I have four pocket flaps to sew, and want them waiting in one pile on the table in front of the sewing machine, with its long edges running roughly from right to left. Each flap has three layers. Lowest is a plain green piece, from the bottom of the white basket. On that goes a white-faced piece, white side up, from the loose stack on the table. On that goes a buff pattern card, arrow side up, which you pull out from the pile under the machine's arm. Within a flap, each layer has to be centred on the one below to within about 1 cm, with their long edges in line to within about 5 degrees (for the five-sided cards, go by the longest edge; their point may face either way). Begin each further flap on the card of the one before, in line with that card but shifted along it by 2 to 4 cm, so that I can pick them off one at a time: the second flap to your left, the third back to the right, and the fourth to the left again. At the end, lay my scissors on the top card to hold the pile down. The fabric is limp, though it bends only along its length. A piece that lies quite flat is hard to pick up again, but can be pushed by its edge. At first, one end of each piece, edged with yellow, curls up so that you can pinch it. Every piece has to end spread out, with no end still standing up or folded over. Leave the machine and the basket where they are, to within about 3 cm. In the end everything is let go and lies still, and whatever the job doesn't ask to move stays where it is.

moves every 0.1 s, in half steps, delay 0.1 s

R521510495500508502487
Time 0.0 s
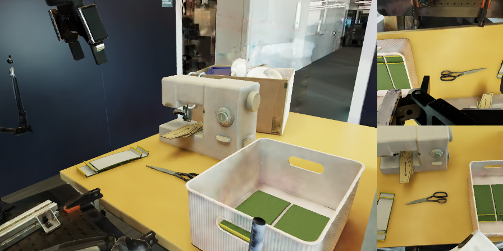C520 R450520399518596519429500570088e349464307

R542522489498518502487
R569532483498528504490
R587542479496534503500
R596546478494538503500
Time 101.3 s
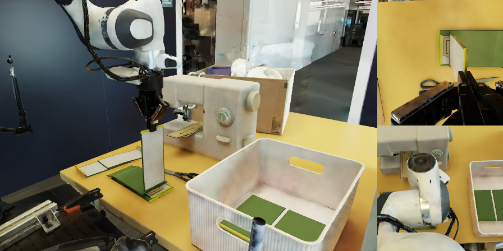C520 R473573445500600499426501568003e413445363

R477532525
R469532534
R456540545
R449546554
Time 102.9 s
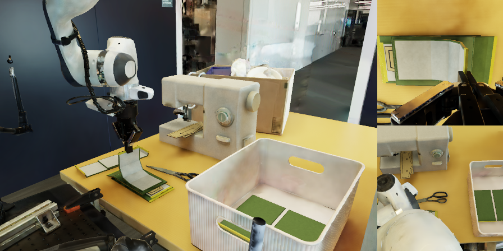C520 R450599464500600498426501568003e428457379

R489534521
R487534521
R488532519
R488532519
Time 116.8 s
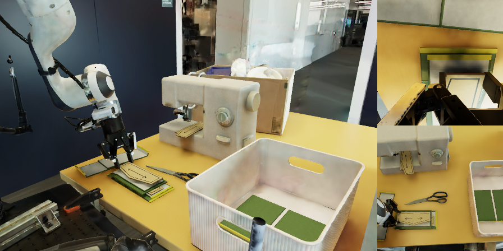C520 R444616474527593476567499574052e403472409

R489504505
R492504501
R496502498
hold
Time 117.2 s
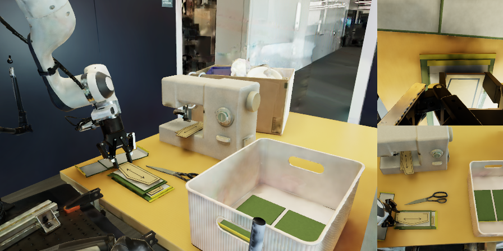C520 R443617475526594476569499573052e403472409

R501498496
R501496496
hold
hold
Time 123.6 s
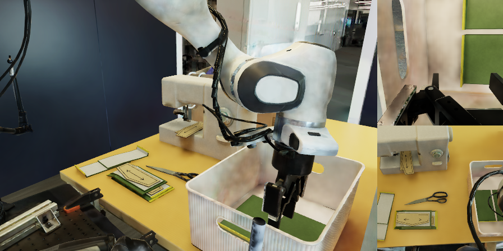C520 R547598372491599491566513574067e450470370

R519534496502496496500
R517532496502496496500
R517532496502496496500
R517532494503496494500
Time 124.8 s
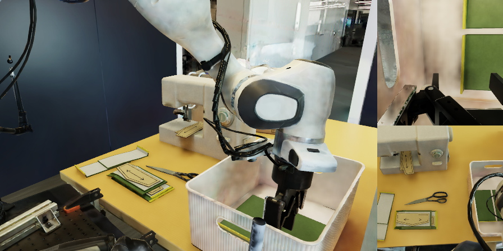C520 R548604372491599491566512574067e453474371

R511510495502496496500
R508508497
R504504499
hold
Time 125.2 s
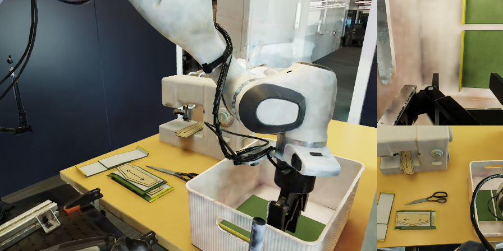C520 R549606371493599492565511575067e454475370

hold
hold
hold
hold
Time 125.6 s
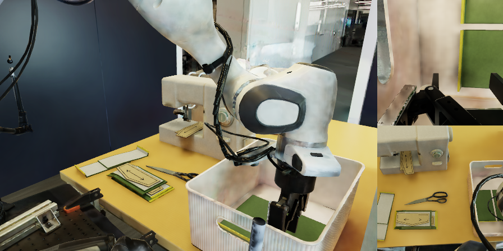C520 R550606371493599492565510575067e454475370

hold
R494518503500500500463
R491532505500500500463
R489534505500500500467
R490540503500500500477
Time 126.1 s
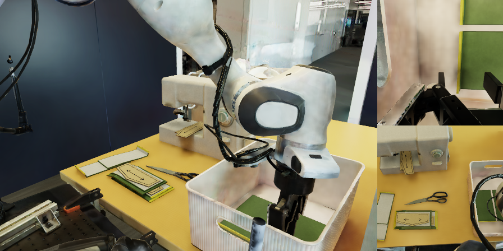C520 R549608372493599492565510575044e455476371

R490538501500500500487
R490532501
R490528499
R492524499
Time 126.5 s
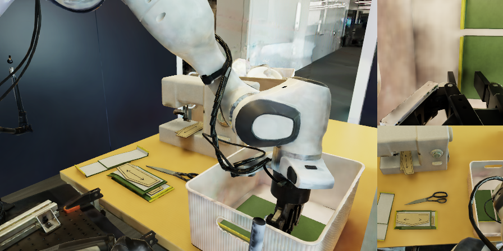C520 R548613372493599492565510575030e456478372

R492522497
R492520497
R492520497
R494516497
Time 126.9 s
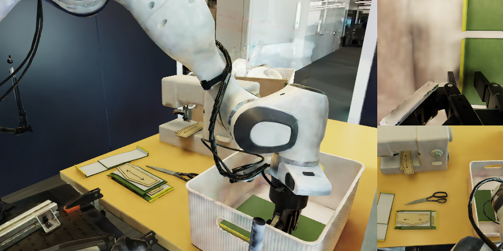C520 R548616372493599492565510575030e457480372

R494512497
R496506498
R496502498
R496502498
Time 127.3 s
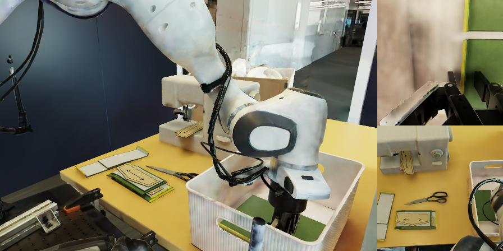C520 R548617372493599492565510575030e457480372

R496502498
R496502499
R496502499
R496500499
R496500499
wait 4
R498498500500500500469
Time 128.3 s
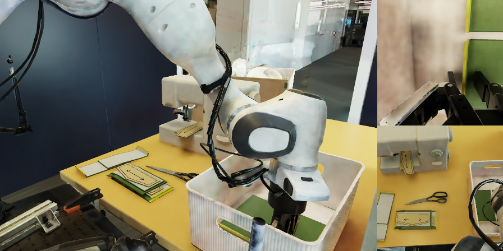C520 R548618372493599492565510575030e457481372

R498498500500500500469
R498498500500500500473
R500496500500500500482
R500496500500500500492
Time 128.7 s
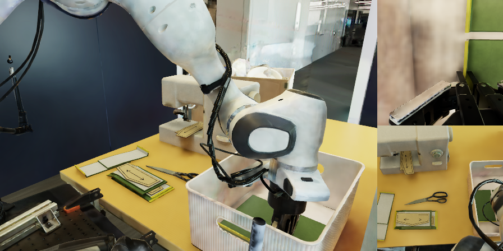C520 R548618372493599492565510575003e457481372

R498498500
hold
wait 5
R503476506
R509454511
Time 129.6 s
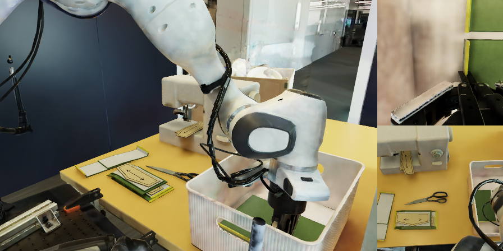C520 R548617372494599492565510575003e457480372

R516418520
R519392527
R525374529
R528368530
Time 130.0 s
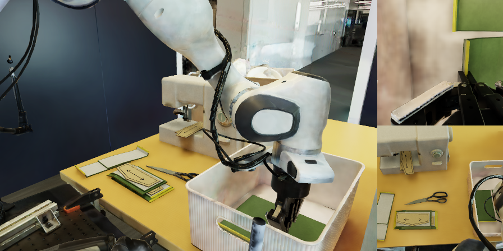C520 R550605376495600495565507576003e454475371

R532364530496502499496
R536362531496504498496
R540360533499504496496
R542358534499504496496
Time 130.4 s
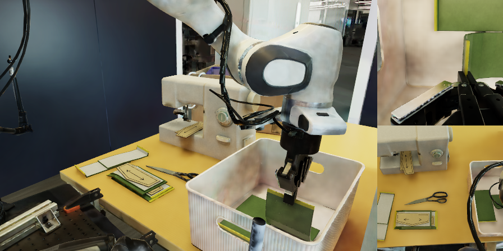C520 R555584383497600499563503577003e449469369

R538354531499502496496
R534352531499498496496
R519350525496490498496
R506348517494482499496
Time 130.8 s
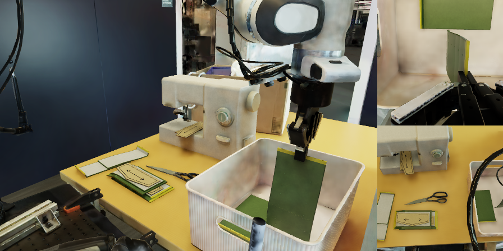C520 R560561389500600503562497579003e445464367

R492348513492472499496
R485348510492466501496
R472366517492464501496
R461384523492464501496
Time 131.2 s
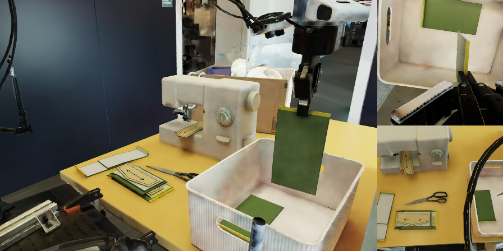C520 R558538393500600504548496587003e440459365

R446426531490466501496
R434458540490470501496
R426482543490472501496
R418498542492474501496
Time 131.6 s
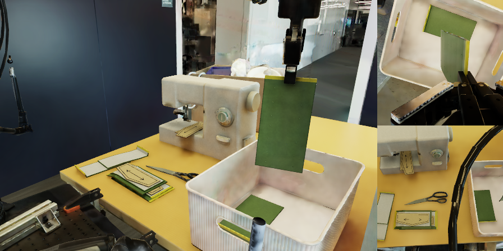C520 R550527400500600503533497594003e434454364

R416504540492476501496
R419504538492476499496
R421504538492476497496
R423504539495476495496
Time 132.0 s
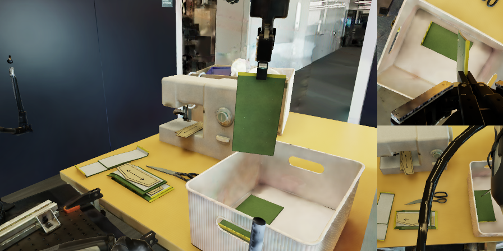C520 R536527409498600502520498598003e426450363

R425504539495478493496
R425504539495478493496
R425504539495478493496
R427502539495478495496
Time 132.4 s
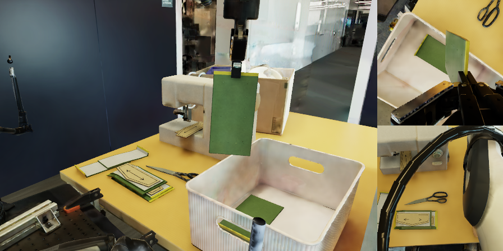C520 R524528417498600502508498600003e419446361

R430504540495478493496
R432506540495476493496
R435508538497476494496
R435512538497478494496
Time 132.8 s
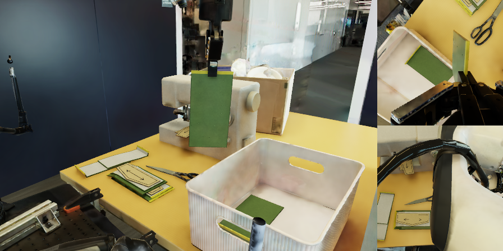C520 R511529426497600502495498600003e413444359

R437516538497478494496
R438518541495478493496
R438522541495478493496
R440524543497478494496
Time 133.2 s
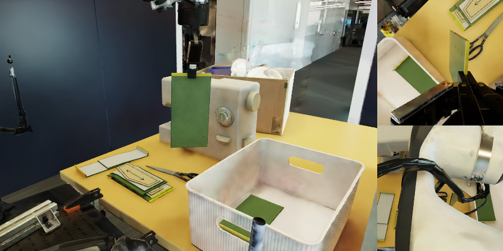C520 R498532434497600501483498599003e409443358

R442526541497478494496
R444528541497478492496
R446530542497476492496
R446530542499476492496
